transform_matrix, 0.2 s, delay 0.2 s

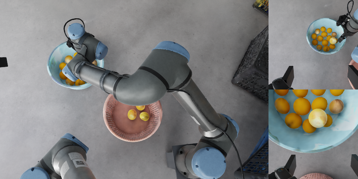R 609 162 289, 0 0 -100, 66 -75 0, 88. L 377 380 777, 48 0 -88, -1 -100 -1, 88. Camera 71 -5 1323, 31 -8 -95, -11 -99 5
right matrix: 0.748 0.664 -0.003 0.609 0.664 -0.748 -0.003 0.162 -0.004 0.001 -1.000 0.289; gripper: 0.088
left matrix: 0.876 -0.011 0.483 0.377 -0.012 -1.000 -0.001 0.380 0.483 -0.005 -0.876 0.777; gripper: 0.088

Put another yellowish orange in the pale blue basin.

right matrix: 0.755 0.655 -0.012 0.557 0.655 -0.755 -0.035 0.126 -0.032 0.018 -0.999 0.248
